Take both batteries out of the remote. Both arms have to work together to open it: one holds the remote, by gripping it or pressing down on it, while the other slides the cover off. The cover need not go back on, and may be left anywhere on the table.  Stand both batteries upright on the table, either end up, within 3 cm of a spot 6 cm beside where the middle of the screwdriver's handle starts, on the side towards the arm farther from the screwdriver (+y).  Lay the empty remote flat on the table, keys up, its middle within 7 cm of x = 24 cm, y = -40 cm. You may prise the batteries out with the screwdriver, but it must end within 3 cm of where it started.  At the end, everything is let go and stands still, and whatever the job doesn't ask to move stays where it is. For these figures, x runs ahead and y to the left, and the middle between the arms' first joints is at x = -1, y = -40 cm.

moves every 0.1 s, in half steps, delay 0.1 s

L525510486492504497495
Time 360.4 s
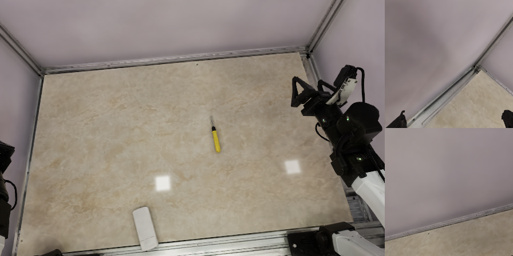C567 R574650347477513596590541516090 L354664302438534570561464571090

L551522475486510497495
L570530462480512494500
L581534455476514494500
L577540449474510494500
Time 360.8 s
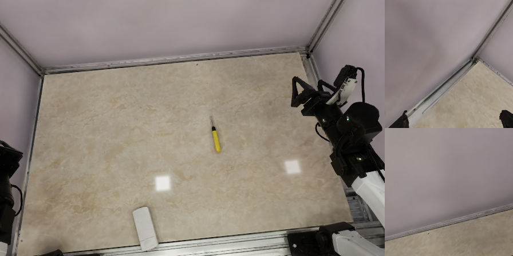C567 R574650347477513596590541516090 L361666299442538572565467569086

L573548449471510493500
L571550444469508493500
L569550444469506493500
L570548442469506493500
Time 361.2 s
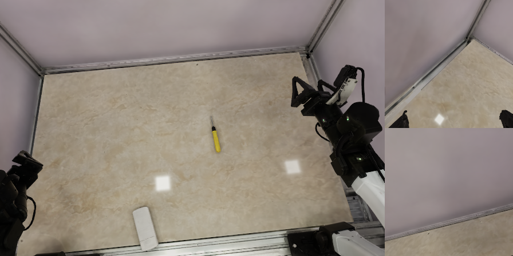C567 R574650347477513596590541516090 L375671294451548573571473565086

L566540442471504493500
L562530441474502496500
L560520443478500496500
L559516447478500496500
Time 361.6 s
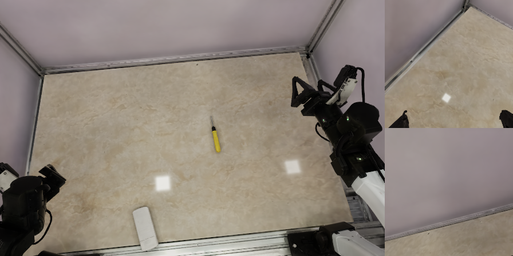C567 R574650347477513596590541516090 L389679287460561569576480562086

L557518447478498496500
L555522447478498498500
L555522447478498498500
L553518447480498496500
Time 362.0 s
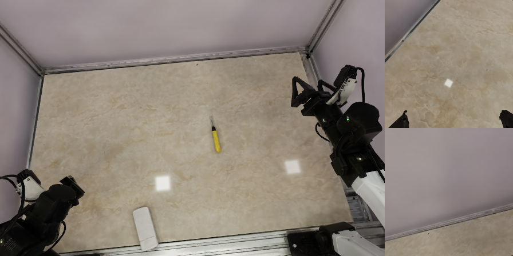C567 R574650347477513596590541516090 L402684280468571563581486557086

L553514451480498496500
L557514453480500496500
L563518452478502494500
L567520452479504492500
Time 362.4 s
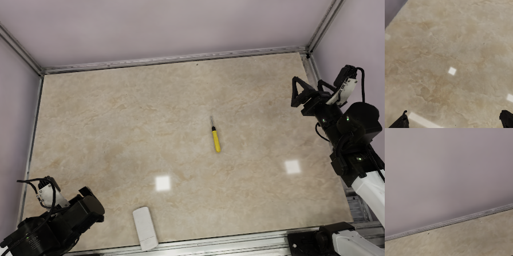C567 R574650347477513596590541516090 L413689274472577557584491554086

L569522450477504492500
L569522450477504492500
L571522450475506492500
L573524451473506491500
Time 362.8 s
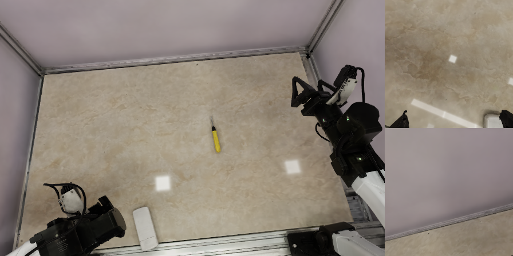C567 R574650347477513596590541516090 L425694267477584550587495549086

L575522451473508491500
L581522453473508489500
L585522452473510489500
L587524454473510487500
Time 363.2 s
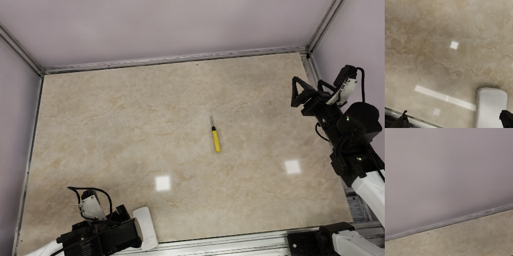C567 R574650347477513596590541516090 L436699261482590540590499544086

L584522456475510488500
L563514466481506490500
L557510469483506490500
L549506472485504493500
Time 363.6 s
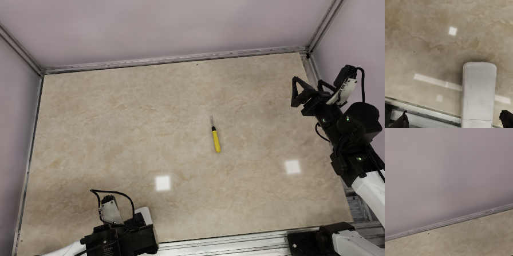C567 R574650347477513596590541516090 L446704255487594531592500539086

L547504474487504493500
L542504478488504495500
L536502481490504495500
L532498483490504495500
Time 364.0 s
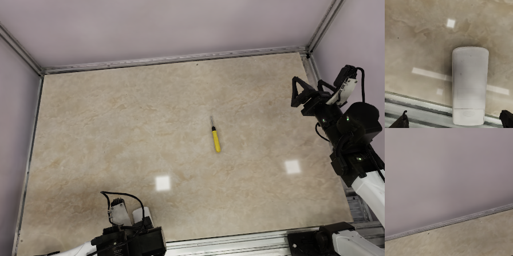C567 R574650347477513596590541516090 L452706252490596526593500536086

L530498485492504497500
L528496484492504497500
L526498484492504497500
L523498486492504497500
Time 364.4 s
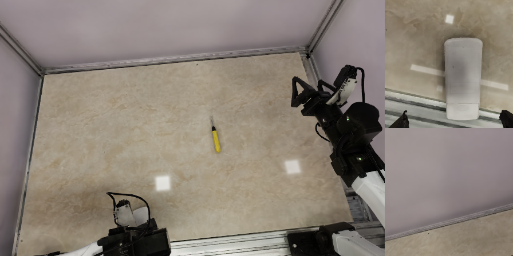C567 R574650347477513596590541516090 L455707251491597523594500535086

L519496490494502497500
L515494491
L511492493
L509490493
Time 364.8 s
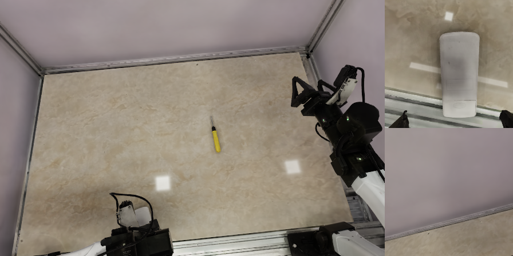C567 R574650347477513596590541516090 L456708250492597521594500535086

L509490495
L509490495
L505492494
L498496496
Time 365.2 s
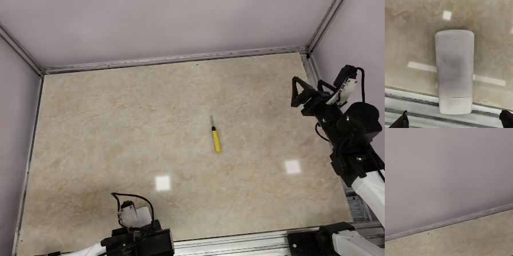C567 R574650347477513596590541516090 L458707250494598521594498534086

L492500495
L492500497
L494500499
L496500500
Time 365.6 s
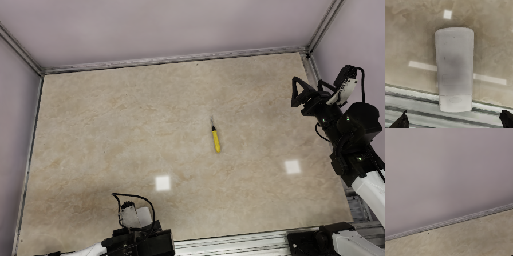C567 R574650347477513596590541516090 L458707249493598520594500534086

hold
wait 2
L501524514
L500544526
L499550530
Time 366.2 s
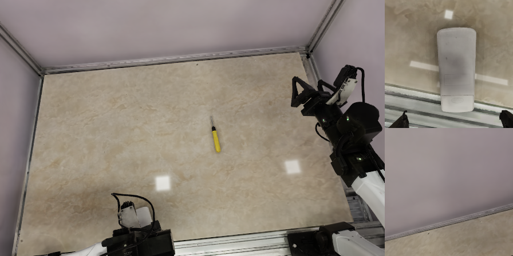C567 R574650347477513596590541516090 L458707249493598520594500534086

L495560530500498500500
L498554526
L500548522
L501544516
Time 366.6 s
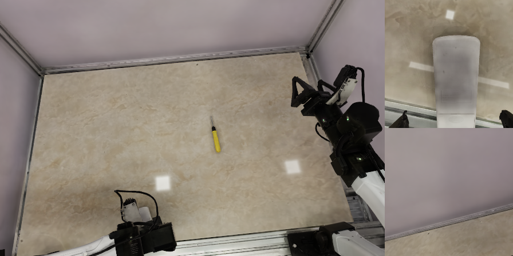C567 R574650347477513596590541516090 L457714252491598520593501536086

L499540512
L497538510
L495530508
L495528508
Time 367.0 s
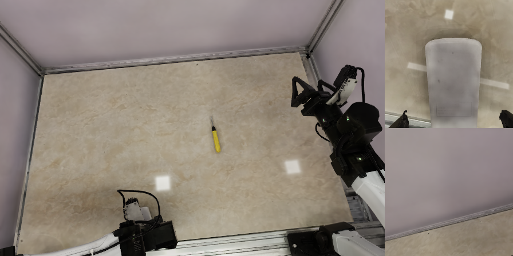C567 R574650347477513596590541516090 L458718253492598520594500535086

L495528508
L493532507
L491532507
L491526507
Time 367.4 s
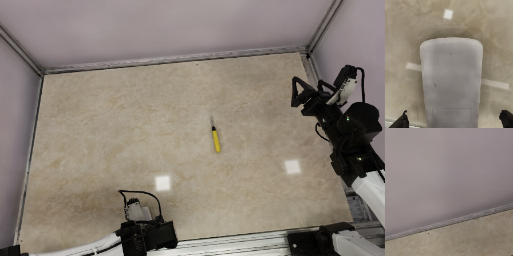C567 R574650347477513596590541516090 L458721253493598520594500535086

L491518507
L491514507
L489514507
L489514507
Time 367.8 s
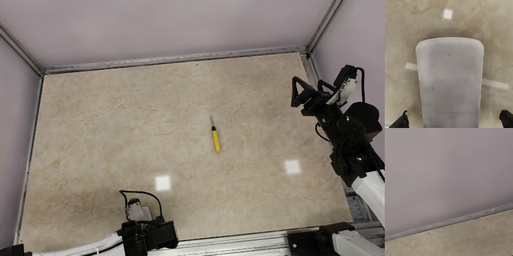C567 R574650347477513596590541516090 L459722254493598520594500535086

L489512505
L496506504
hold
hold
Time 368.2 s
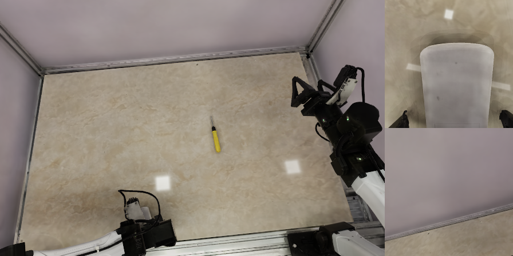C567 R574650347477513596590541516090 L457723254493598520594500535086

hold
hold
hold
L498500500500500502460
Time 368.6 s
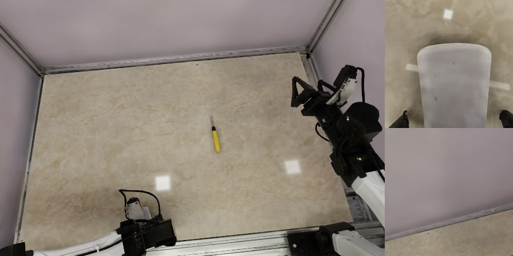C567 R574650347477513596590541516090 L457723254493598520594500534086

L498500500500500502460
L498498500500500502469
L498498500500500502488
L498498500500500502488
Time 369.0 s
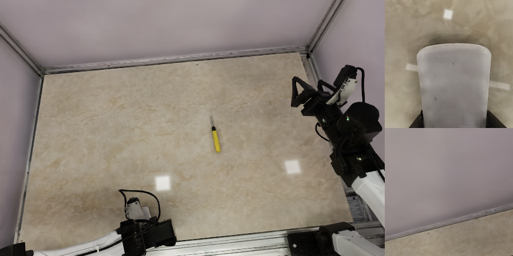C567 R574650347477513596590541516090 L457723254493598520594500534053

L498498500500500502488
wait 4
R480512482500494496494 L498484500
R457524464501486492494 L498468500
R441536448499480488500 L502452500
R450516455505484490500 L510456503
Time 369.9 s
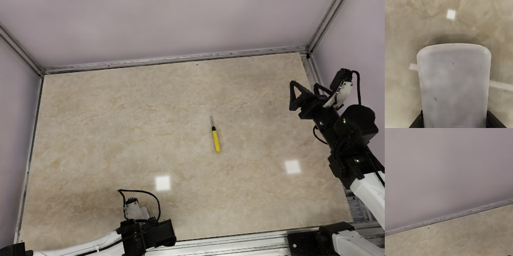C567 R572654345474516595590540518085 L456722254490598519594503534053

R452506455507484489500 L507458515503494492490
R450510455507484489500 L500462524503488492490
R439522446507480487500 L497460534503482490490
R454512458507486489500 L505464529505486488490
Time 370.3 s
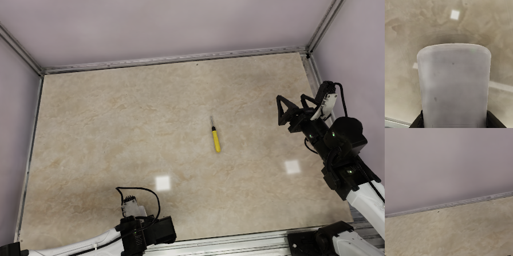C567 R563659338465518592589536527085 L454719255487598518593506537053

R456510458509486489500 L503470534505480488490
R454506458509486489500 L498478542505474488490
R441518446509482487500 L493480556505466488490
R456510460509486491500 L500482544505472488490
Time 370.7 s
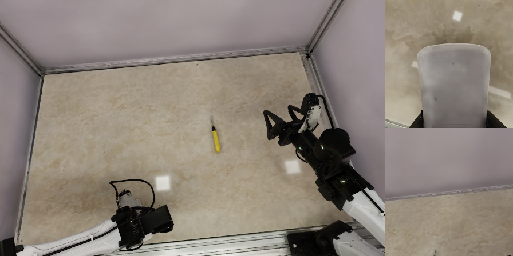C567 R555664330457521588588532536085 L452718261485598517589505546053

R459510462509488491500 L500486544505472490490
R457510462509488491500 L500488546505472492490
R443514448509482489500 L493492558505466492490
R456506460511486491500 L496494544505472494490
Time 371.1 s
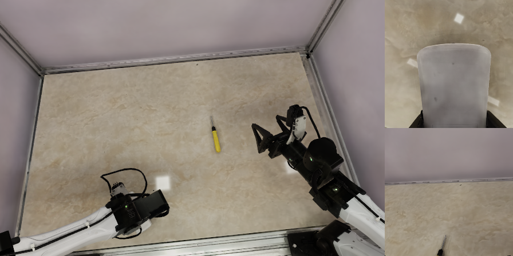C567 R546669324450524583586527544085 L449717267485598515581504558053

R459506462511488491500 L496496544505472494490
R457508462511488493500 L496494546505470494490
R442514450509482491500 L492494560505464492490
R455508464509486493500 L496494548505472492490
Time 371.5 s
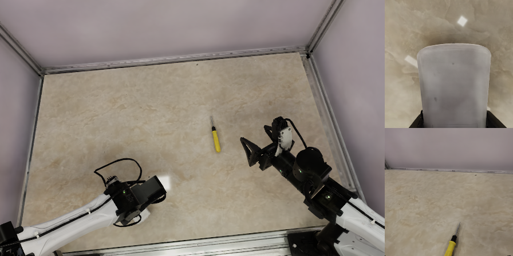C567 R538673316443526578582522552085 L447717274482598513572504569053

R457512466509488493500 L496494546505472494490
R453520465507488491500 L496494546505470494490
R440530452507484489500 L493494558507464495490
R455520466507488493500 L496494546507472495490
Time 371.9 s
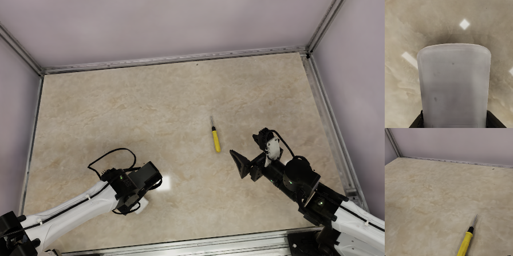C567 R531677309438528573578518560085 L444718281480597511562504579053

R457518466507488493500 L494494542505472494490
R455516466509488493500 L496494542505472494490
R440522452507482491500 L491496553505466494490
R453516463507486493500 L496496542505472494490
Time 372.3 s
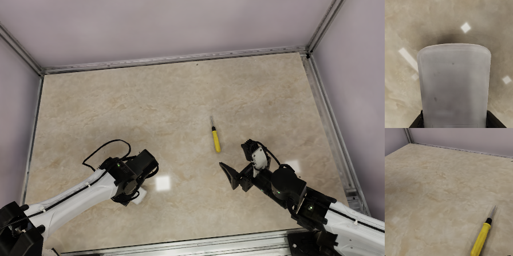C567 R523683303433532567573514567085 L441718287479597509551503586053

R455516466507488495500 L502500526505482494490
R451512465508488497500 L509502511505490494490
R436518452507482495500 L511506509505494494490
R449510465506486497500 L511506509505496494490
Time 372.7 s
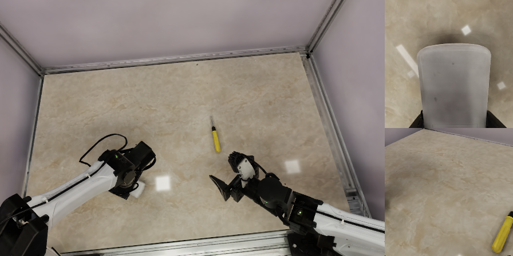C567 R516689296429537560567510573085 L439719291478597507544503590053

R449502467506488497500 L511510509505496494490
R441494468508486499500 L511512511507496495490
R426498455508482499500 L511516511507496495490
R439490468508486501500 L511514509507496495490
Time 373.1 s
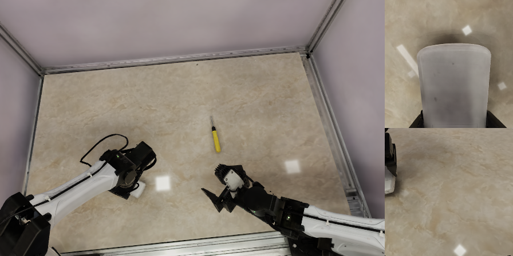C567 R509696289427543553561506579085 L440720291478597507543504590053

R439490468508486503500 L509516507505496494490
R435488468508486503500 L508520505505496494490
R424492459508482503500 L506522505505496494490
R433490464508484503500 L506520503505496494490
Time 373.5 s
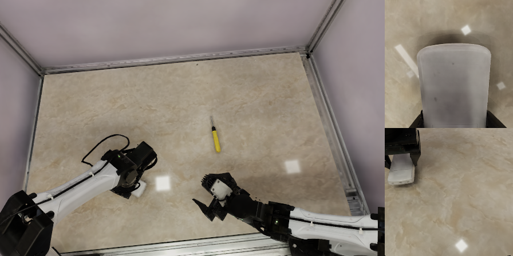C567 R502700282425546547554503584085 L440722291478597507543503590053

R442486471508488503500 L508514505505496494490
R448482475506490505500 L507508507505496494490
R448480475506490505500 L507506507505496494490
R454484478506490505500 L507506507505496494490
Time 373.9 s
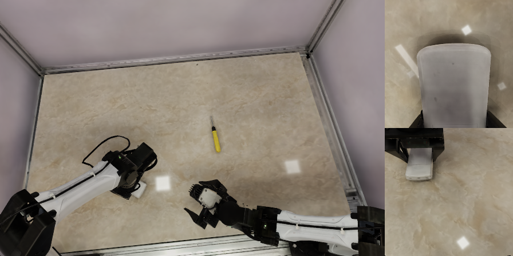C567 R495703277423549542548501588085 L440723291478597507543503590053

R459486482506492505500 L507506507505496494490
R463484485506492505500 L508506505505496494490
R463480485505492507500 L506506505504496496490
R463476485503492506500 L506506503504498496490
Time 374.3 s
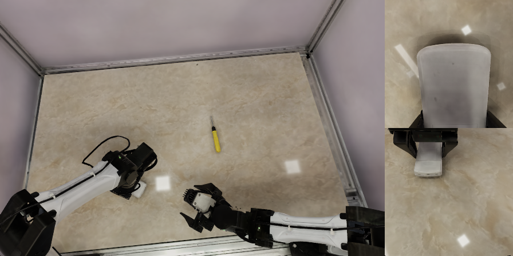C567 R492706275423550539546500589085 L440723291478597507543503590053

R463476485503492506500 L506506503
R463478483503492506500 L506506505
R469480485503492506500 L506506503
R475482488503494506500 L506504503
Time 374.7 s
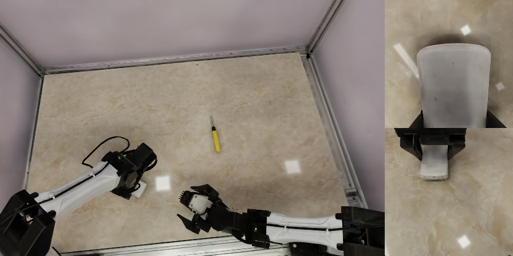C567 R490706274422550538544499590085 L440723291479597507542502591053

R477478492503494506500 L506504505
R478476494503496506500 L506504503
R476476494503496508500 L506504503
R478476494503496508500 L506504503
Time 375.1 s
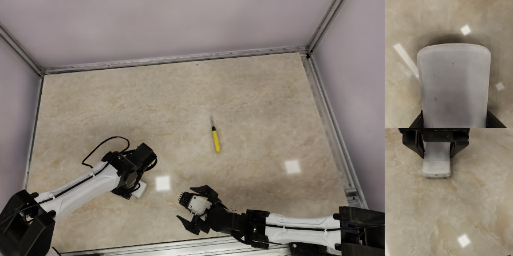C567 R489706273422551538543499590085 L440723291479597507542502591053

R480478494503496506500 L506504503
R486484495 L506504503
R492490497 L506504503
R498496500 L506504503
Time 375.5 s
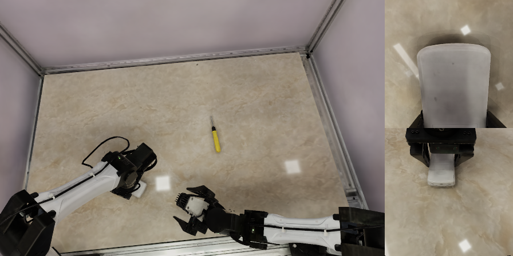C567 R487703272420548537542499591085 L440723291479597508542502591053

L506504503
L506504503
L504504502
L506504503502500498533
L506504503502500498533
